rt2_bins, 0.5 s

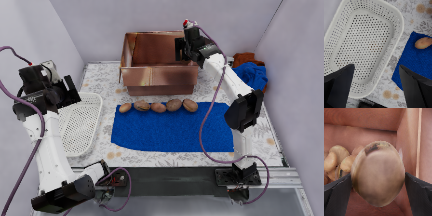R 542 -85 260, 84 11 -53, 13 -99 0, 74. L 249 411 303, 68 29 -68, 39 -92 0, 69. Camera -126 23 852, 51 2 -86, 0 -100 -2

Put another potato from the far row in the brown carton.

0 131 136 120 124 129 133 163 128 128 128 128 128 128 64
